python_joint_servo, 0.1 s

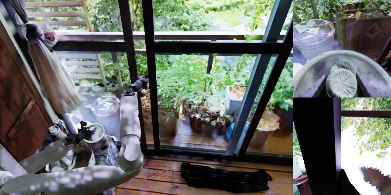R joints -68 -63 66 78 100 1 35, 846 -537 908, 93 -36 -1, 36 93 1, 0. L joints 21 8 -49 -86 33 24 -33, 657 -119 529, 88 -26 -39, -29 -96 0, 40. Camera -215 -782 1713, 72 18 -67, 18 -98 -7
right.servo_j([-1.185, -1.099, 1.158, 1.353, 1.749, 0.020, 0.607])
right.gripper.move(0.000)
left.servo_j([0.371, 0.143, -0.862, -1.500, 0.572, 0.412, -0.570])
left.gripper.move(0.040)

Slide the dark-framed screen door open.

right.servo_j([-1.189, -1.114, 1.154, 1.283, 1.752, 0.017, 0.584])
left.servo_j([0.368, 0.145, -0.869, -1.494, 0.567, 0.397, -0.561])
left.gripper.move(0.000)
